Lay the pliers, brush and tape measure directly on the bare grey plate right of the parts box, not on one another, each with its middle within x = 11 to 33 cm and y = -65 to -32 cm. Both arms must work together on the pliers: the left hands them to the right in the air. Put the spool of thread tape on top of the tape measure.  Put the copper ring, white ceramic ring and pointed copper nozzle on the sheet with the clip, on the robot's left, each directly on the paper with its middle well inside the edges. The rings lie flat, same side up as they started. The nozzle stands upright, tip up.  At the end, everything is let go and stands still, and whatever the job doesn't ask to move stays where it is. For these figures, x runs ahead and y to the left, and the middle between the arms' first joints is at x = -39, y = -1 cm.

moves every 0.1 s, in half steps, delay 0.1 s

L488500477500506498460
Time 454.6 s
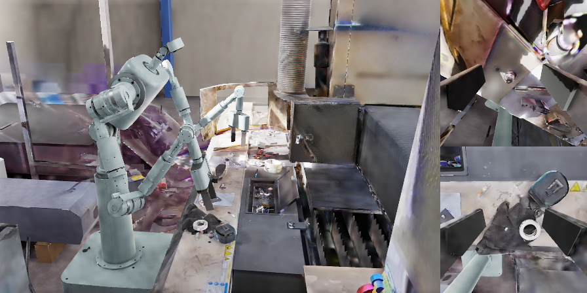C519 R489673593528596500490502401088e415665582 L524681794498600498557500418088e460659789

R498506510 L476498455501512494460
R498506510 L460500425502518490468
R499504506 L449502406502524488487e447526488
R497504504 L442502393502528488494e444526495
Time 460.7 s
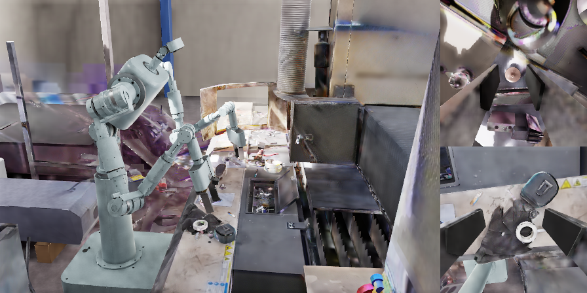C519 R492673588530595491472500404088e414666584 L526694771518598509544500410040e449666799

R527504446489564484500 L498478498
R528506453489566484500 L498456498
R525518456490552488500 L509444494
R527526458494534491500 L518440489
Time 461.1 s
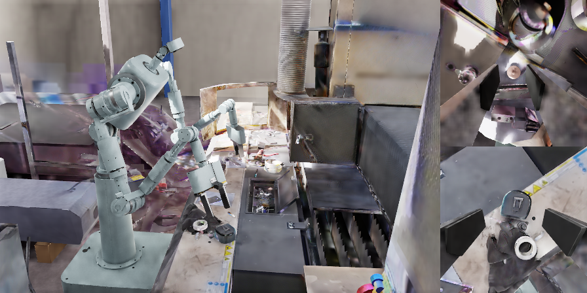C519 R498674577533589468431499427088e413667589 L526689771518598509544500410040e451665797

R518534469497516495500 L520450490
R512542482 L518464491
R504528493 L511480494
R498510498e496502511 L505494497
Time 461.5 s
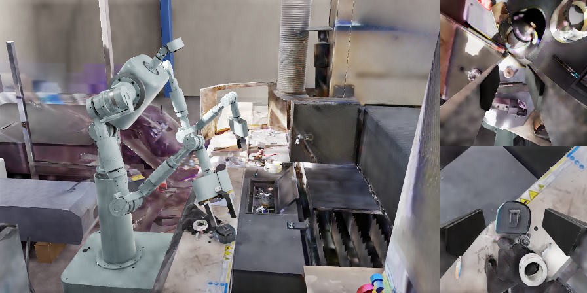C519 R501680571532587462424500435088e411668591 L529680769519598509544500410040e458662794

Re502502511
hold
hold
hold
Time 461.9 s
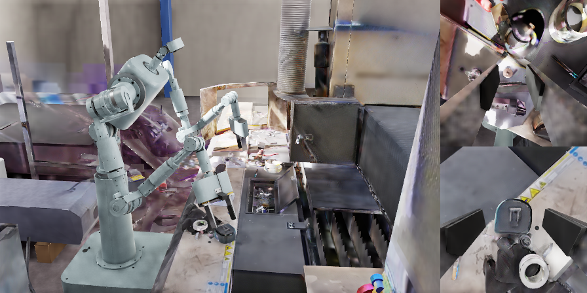C519 R501681571532587463424500435088e410669592 L529680769519598509544500410040e459661794

R503520495500506500500
R506542491500512500500
R504548491500512502500
R505544493500510500500
R505534495
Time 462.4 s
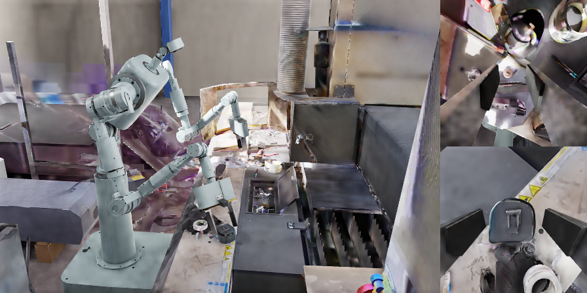C519 R503688569529587460419500441088e408670594 L529680769519598509544500410040e459661794

R501528494
R501514496
R500504500
hold
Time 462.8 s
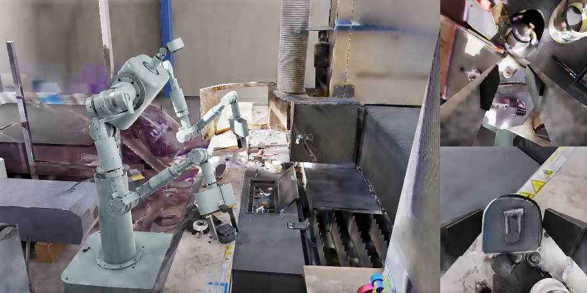C519 R503693568529587460418500442088e406670595 L529680769519598509544500410040e459661794

hold
R500500500500500500471
R500500500500500500471
R500500500500500502487
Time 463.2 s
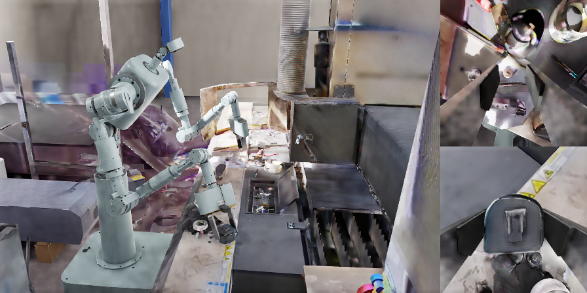C519 R504693568529587460419500442073e406670595 L529680769519598509544500410040e459661794

R500500500500500502488
R500500500500500500488
R500500500500500500488
R505472493
R513446488
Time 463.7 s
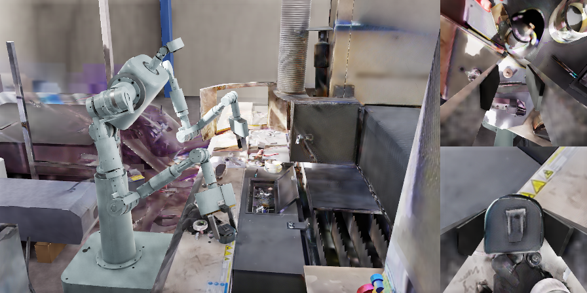C519 R504693568529587460418500442072e407670595 L529680769519598509544500410040e459661794

R545450466500478498490
R572462445500458498490
R585480423500450500490
R594494415500446500490
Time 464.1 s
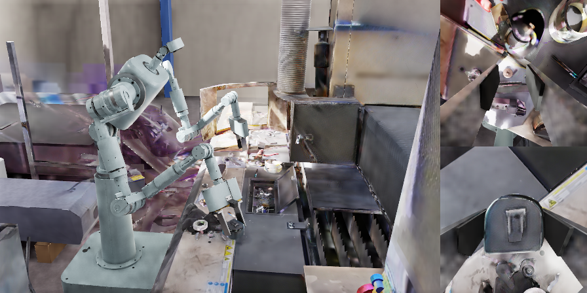C519 R514684562536588468433500425072e415666586 L529680769519598509544500410040e459661794

R578518426500456500490
R563534441500468498490e514482468
R533546468500484500490e503498496
R513548488
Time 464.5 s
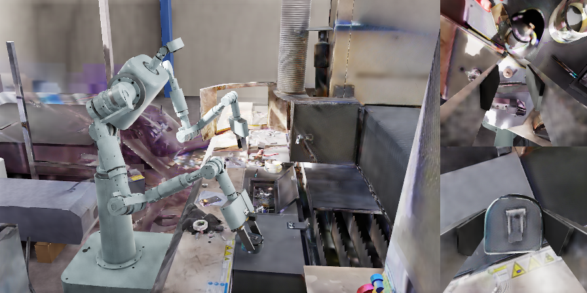C519 R529689546544587479458499409072e418661575 L529680769519598509544500410040e459661794

R502542498
R500534502
R500518502
R500506502
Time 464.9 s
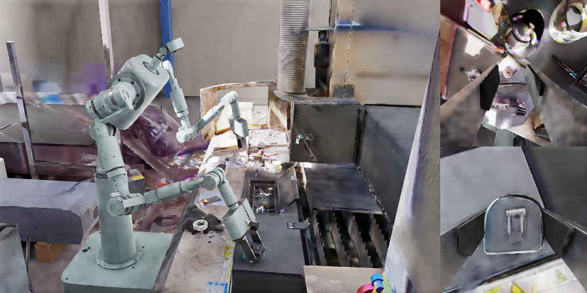C519 R530697546543588479458499409072e416662576 L529680769519598509544500410040e459661794

hold
hold
hold
R500500500500500500516
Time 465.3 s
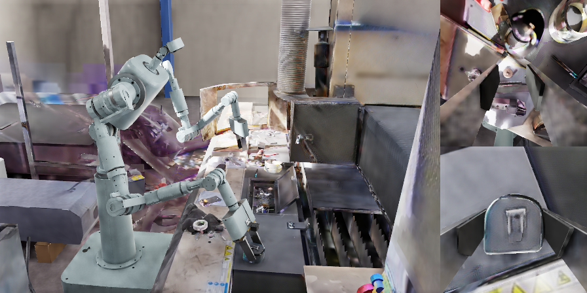C519 R530698546543588479458499409072e416663576 L529680769519598509544500410040e459661794

R500500500500500500516
R500500500500500500507
hold
hold
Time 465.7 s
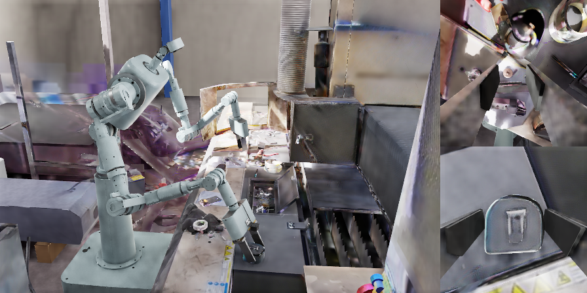C519 R530698546543588479458499409087e416662576 L529680769519598509544500410040e459661794

hold
R491470502
R484440507
R470426517498496500500
R456426528500494500500
R429446547500472500500
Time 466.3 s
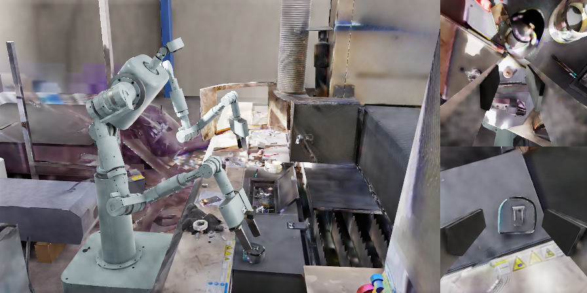C519 R525686550544588480460499408087e415662575 L529680769519598509544500410040e459661794

R408468563498448500500
R391490568498444502500
R388500572499448504500
R388504574499448504500
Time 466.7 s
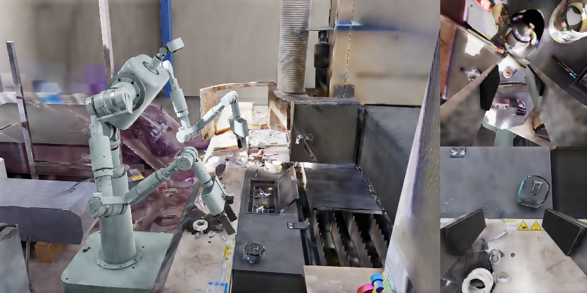C519 R506679564548588497495499400087e399662569 L529680769519598509544500410040e459661794

R388504574497446504500
R399506566497448504500
R411508560499448504500
R439516541500470502500
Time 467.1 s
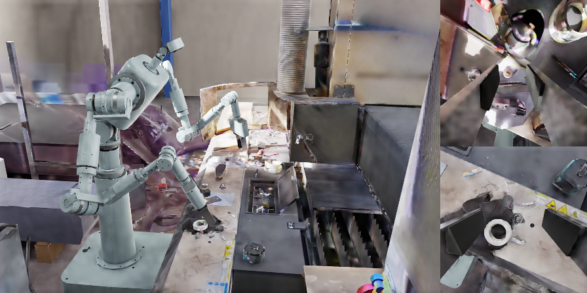C519 R485680580543589514535498406087e379659565 L529680769519598509544500410040e459661794

R462524525500492502500
R481516515
R493504505
hold
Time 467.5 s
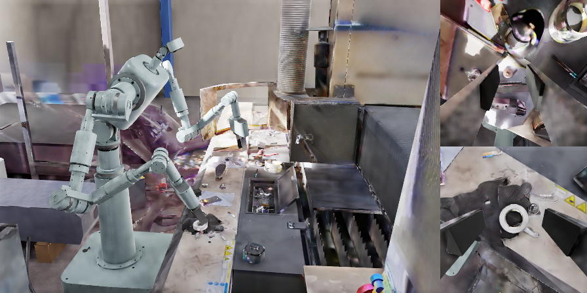C519 R478683584541589518543498410087e371658565 L529680769519598509544500410040e459661794

hold
R505522503500500500491
R513544505500500500491
R509544506
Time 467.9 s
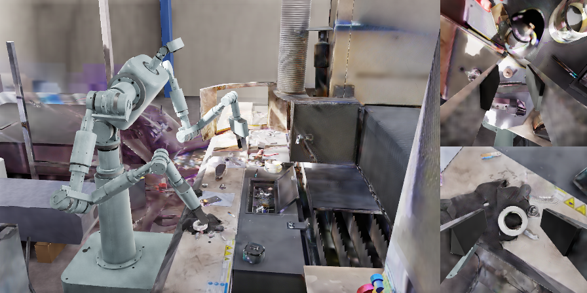C519 R479685584542589517543497410081e371658565 L529680769519598509544500410040e459661794

R505534505
R501518504
R500506502
hold
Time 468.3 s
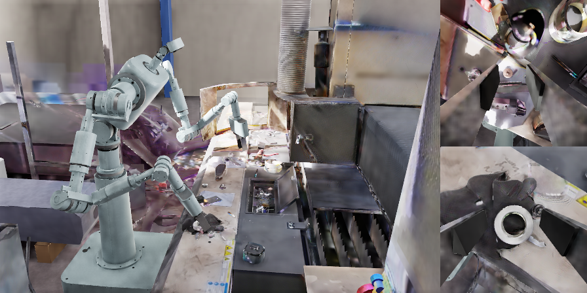C519 R480690585542589518543498410080e369659568 L529680769519598509544500410040e459661794

hold
R500500500500500500465
R500500500500500500465
R500500500500500500482
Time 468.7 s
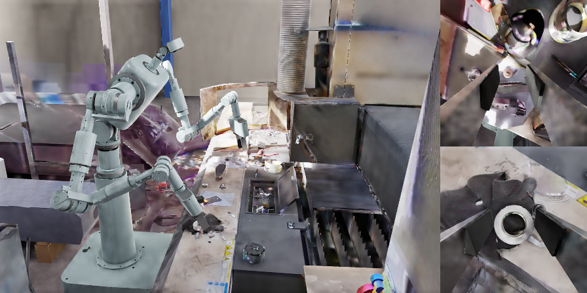C519 R480691585542589518543498410059e369659568 L529680769519598509544500410040e459661794

R500500500500500500490
R500500500500500500490
R500500500500500500490
R502470498
R505438497
R533432476500508498490
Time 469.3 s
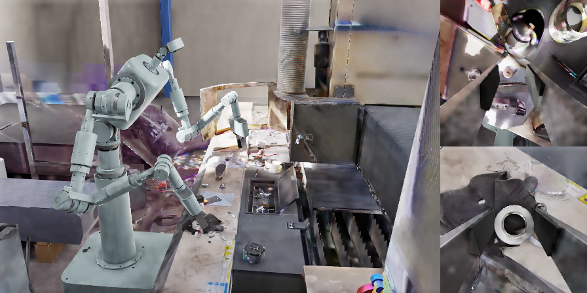C519 R480688586540590518543499410056e372659567 L529680769519598509544500410040e459661794

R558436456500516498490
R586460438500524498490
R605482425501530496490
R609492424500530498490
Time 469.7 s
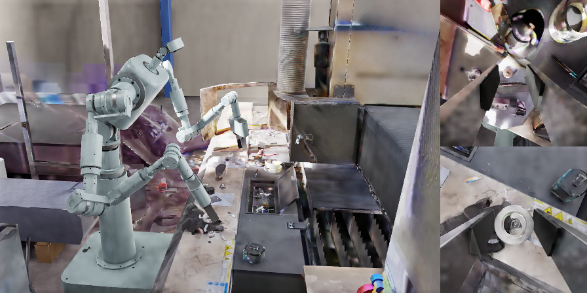C519 R493677575544589513530499405056e389659563 L529680769519598509544500410040e459661794

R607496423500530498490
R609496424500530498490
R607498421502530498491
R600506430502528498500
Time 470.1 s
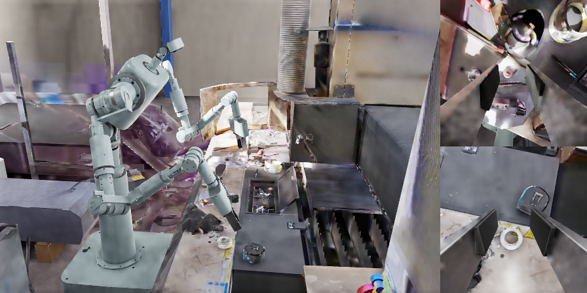C519 R515677558546589502507499400048e407658562 L529680769519598509544500410040e459661794

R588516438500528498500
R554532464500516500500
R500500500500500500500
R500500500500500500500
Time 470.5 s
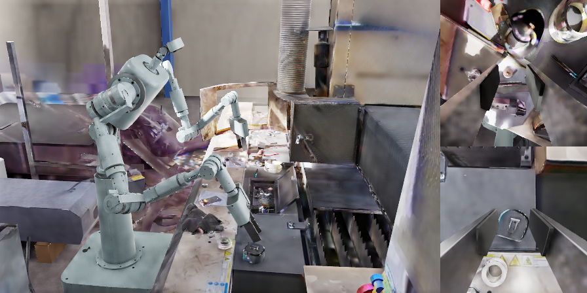C519 R529680547547588495492499400046e419656564 L529680769519598509544500410040e459661794

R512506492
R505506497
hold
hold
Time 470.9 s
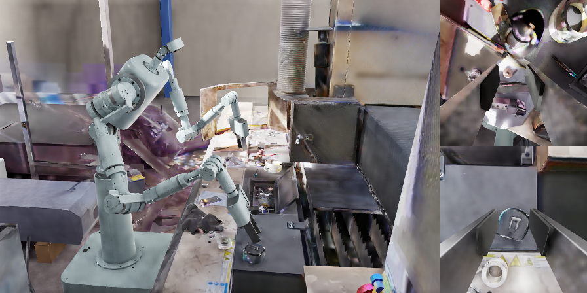C519 R530681547547588495491499400046e419656564 L529680769519598509544500410040e459661794

R475500511500500500533
R449500522500500500533
R420502535500500502516
R404502542
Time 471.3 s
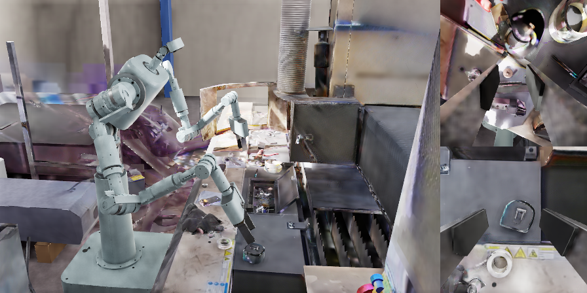C519 R523681551547588496492499400079e413658565 L529680769519598509544500410040e459661794

R404508542502500502500
R411514539
R442524525
R469534514
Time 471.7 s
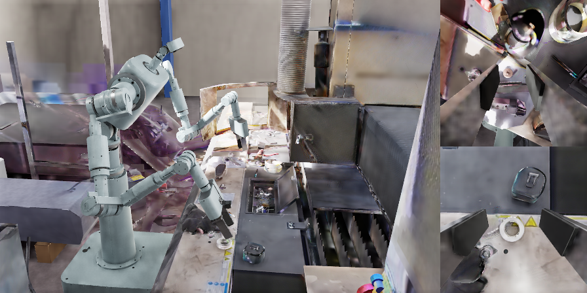C519 R505682559546589496492499400079e397661566 L529680769519598509544500410040e459661794

R486522507
R495508503
hold
hold
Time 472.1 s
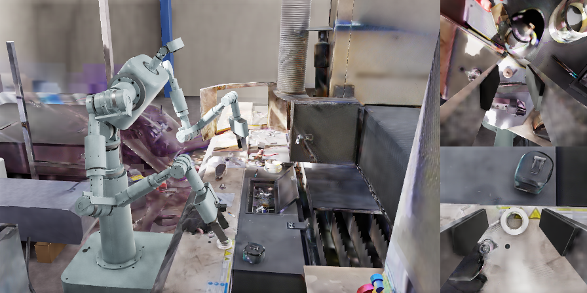C519 R502686560545589496492500400079e392662568 L529680769519598509544500410040e459661794

R502526498
R505552497
R502552498
R504540501
R504520501
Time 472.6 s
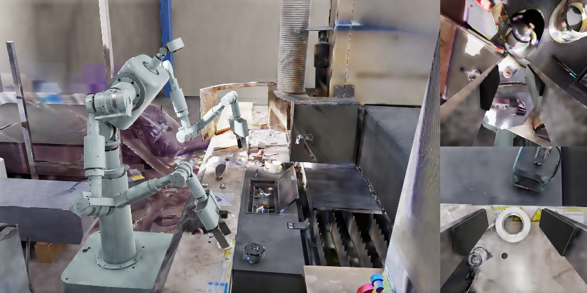C519 R504693559546588496492500400079e390663570 L529680769519598509544500410040e459661794

R500506502
hold
hold
R500502500500500502466
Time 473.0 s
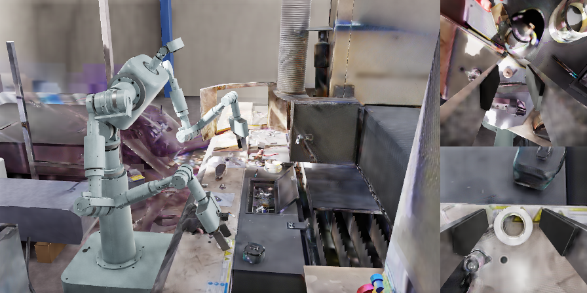C519 R504695560546589496492500400079e389663570 L529680769519598509544500410040e459661794

R500502500500500502466
R502500500500500500483
R500500500500500500490
R500500500500500500490
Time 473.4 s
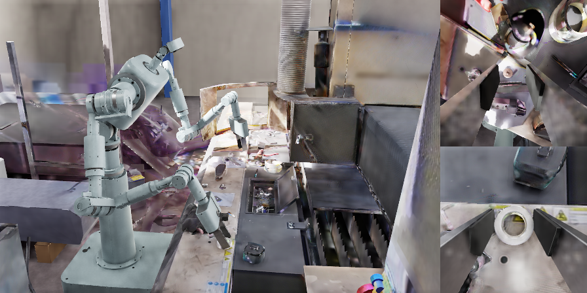C519 R504695560546589496492500400056e390663570 L529680769519598509544500410040e459661794

R500500500500500500490
R500468500
R502438498
R520422490
R536416481
R574436464
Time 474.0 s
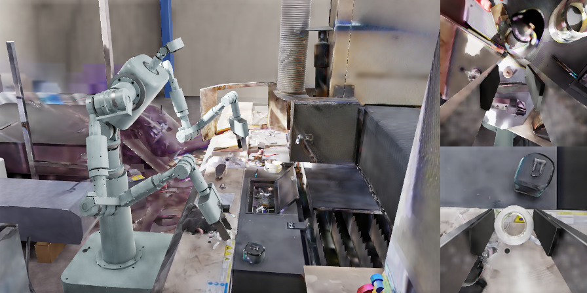C519 R505684559545589496492500400056e398661567 L529680769519598509544500410040e459661794

R603460451
R607488452499500496490
R603510455
R563534472
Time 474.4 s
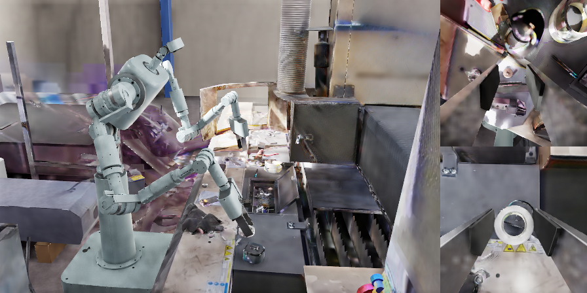C519 R526677550547588496492500400055e416657564 L529680769519598509544500410040e459661794

R529544487
R509544498
R500536500
R498518502
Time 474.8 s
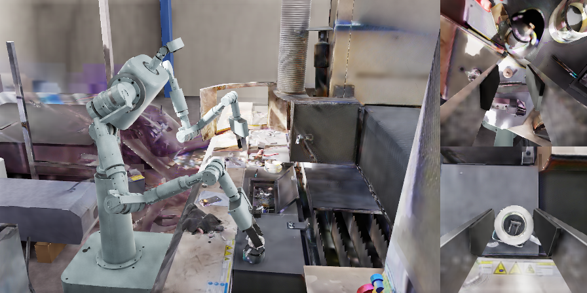C519 R532685546547588495492499400055e419656565 L529680769519598509544500410040e459661794

R498506502
hold
hold
R500500500500500500518
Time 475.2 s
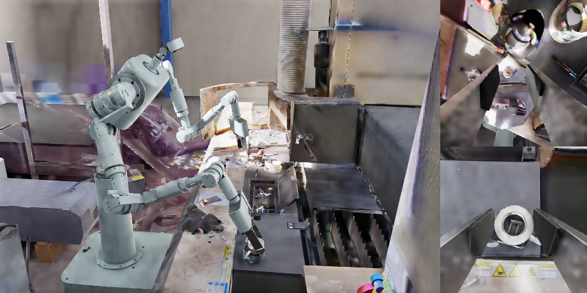C519 R532686546547588496492499400055e418657565 L529680769519598509544500410040e459661794

R500500500500500500518
R500500500500500500508
hold
hold
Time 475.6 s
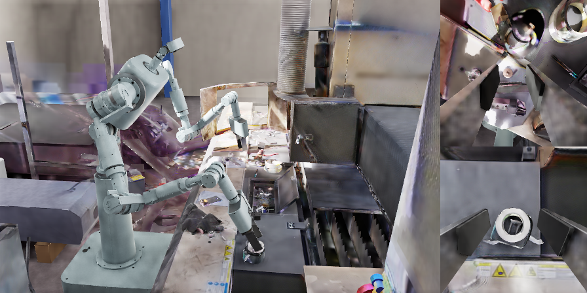C519 R532686546547588496492499400073e418657565 L529680769519598509544500410040e459661794

hold
R490478510
R478456520
R463462552501482496500
R450476580503466495500
